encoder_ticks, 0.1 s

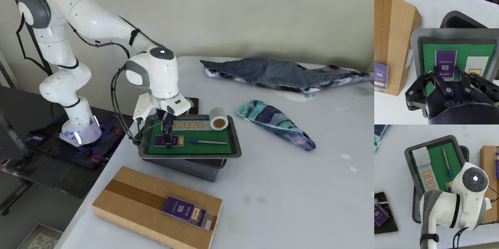R joints 0 2 -12 -121 1 124 -32, 545 -114 133, 0 0 -100, -32 95 -1, 56. Camera 805 -671 714, -25 73 -64, 95 32 0
2049,2074,1912,674,2056,3464,1681,56

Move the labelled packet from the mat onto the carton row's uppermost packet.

2049,2069,1912,684,2051,3444,1685,46
